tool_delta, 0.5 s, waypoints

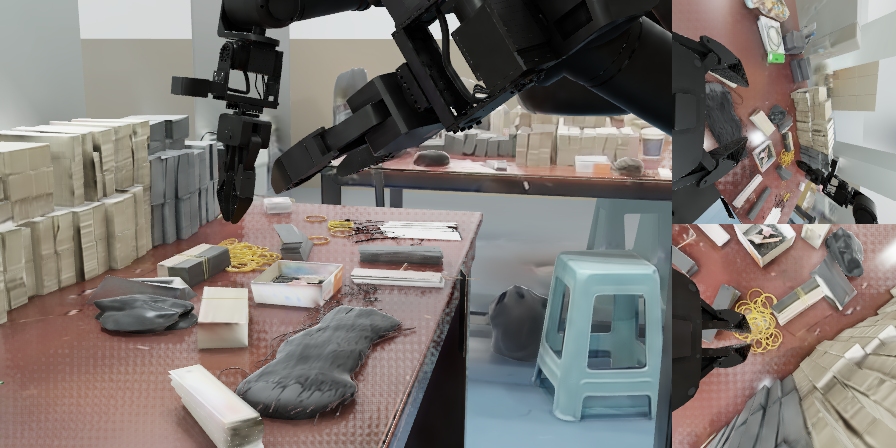R -170 293 1324, -16 98 -10, -58 -1 81, 18. L -32 147 803, -64 56 52, 62 -3 78, 92. Camera 354, 0 23 97, 100 0 0

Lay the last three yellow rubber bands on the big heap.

R355531468498489532513
